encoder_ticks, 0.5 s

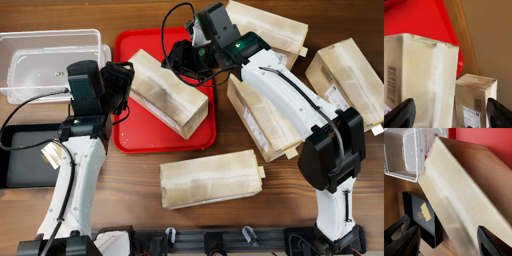R joints 31 123 110 -38 -30 47, 424 116 201, 18 72 -67, 0 -68 -73, 50. L joints 5 78 53 -14 14 -66, 400 232 210, 77 -21 -61, 52 -35 78, 61. Camera 34 67 920, 30 1 -95, -4 -100 -2
2402,3449,3301,1614,1705,2577,50,2104,2938,2653,1884,2208,1302,61

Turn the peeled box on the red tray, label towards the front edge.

2451,3244,3056,1692,1847,2649,72,2201,3139,2869,1747,2496,1668,62
